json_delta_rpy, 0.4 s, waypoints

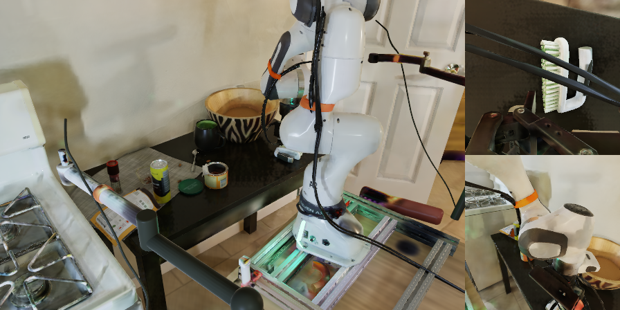R 338 -318 77, 0 0 -100, -4 100 0, 88. Camera -426 849 859, 57 -63 -52, -74 -67 0

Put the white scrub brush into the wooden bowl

{"arm": {"position": {"x": -3.3, "y": -5.3, "z": -63.0}, "rotation": {"roll": -0.1, "pitch": -0.5, "yaw": 2.1}}}
